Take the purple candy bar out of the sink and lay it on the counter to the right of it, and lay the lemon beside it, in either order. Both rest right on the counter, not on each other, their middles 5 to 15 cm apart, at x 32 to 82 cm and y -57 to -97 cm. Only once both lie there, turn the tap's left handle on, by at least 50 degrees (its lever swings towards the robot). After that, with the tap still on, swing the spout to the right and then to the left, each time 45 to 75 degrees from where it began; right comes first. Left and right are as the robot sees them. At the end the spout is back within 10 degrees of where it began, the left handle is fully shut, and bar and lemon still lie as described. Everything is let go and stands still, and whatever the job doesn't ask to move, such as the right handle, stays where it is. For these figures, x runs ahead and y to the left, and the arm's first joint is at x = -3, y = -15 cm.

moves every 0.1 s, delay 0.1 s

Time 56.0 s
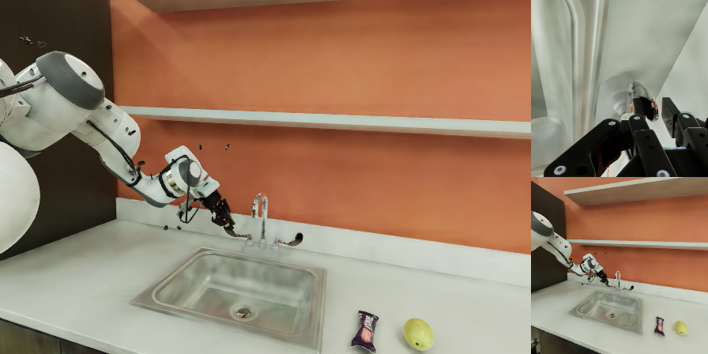C509 R473590485554581522506470595024e400495368

R489508511
R489507511
R490506511501497500500
R490506510501497500500
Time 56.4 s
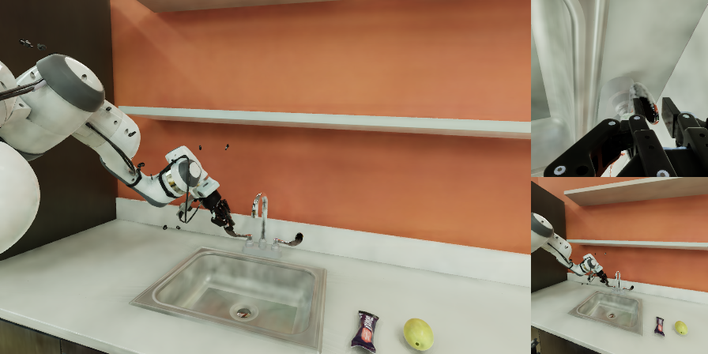C509 R473591485555581520507471595024e400496368

R490505510501497500500
R490505510501497501500
R490505510501497501500
R490505510501497501500
R484497508500493500540
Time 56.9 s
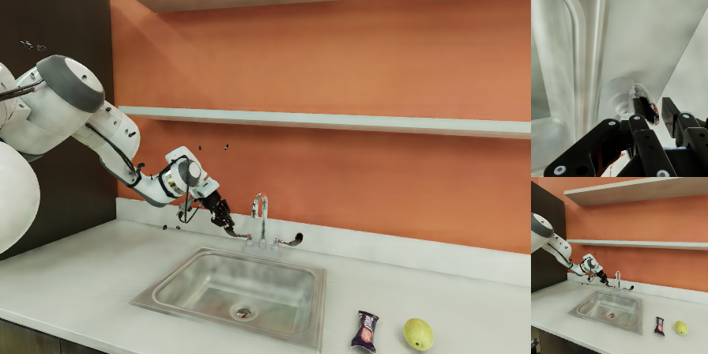C509 R473591485555581520507471596024e400496368

R479488505498490499540
R472480499496487498540
R469473489494486497540
R465467472495490498540
